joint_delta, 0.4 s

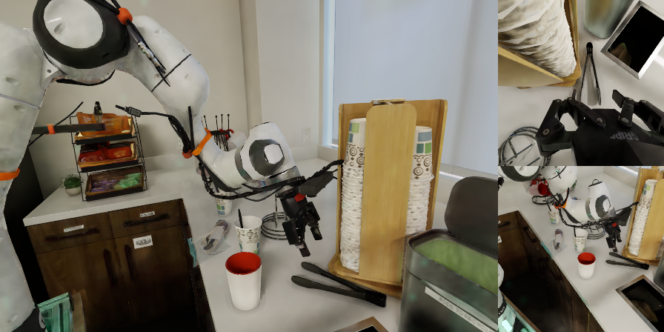R joints 8 27 -17 -116 -29 150 -93, 630 -145 104, 14 -39 -91, -94 -34 0, 85. Camera 161 -549 503, 55 79 -27, 81 -58 -7

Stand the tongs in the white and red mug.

R496533497504495529510501
